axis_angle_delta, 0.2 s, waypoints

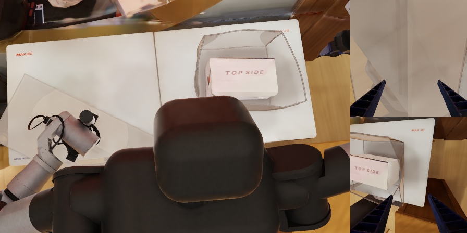R 344 -467 260, 11 29 -95, 8 -96 -28, 67. L 186 323 43, 9 19 -98, 86 -51 -2, 102. Camera 40 23 1239, 16 -1 -99, -9 -100 0

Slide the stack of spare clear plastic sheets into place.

right position: 0.0 0.0 0.0; rotation: 0.12 -0.07 0.99 0.6; gripper: 6.8
left position: -3.0 -1.6 0.1; rotation: -0.91 0.40 -0.09 5.6; gripper: 10.1
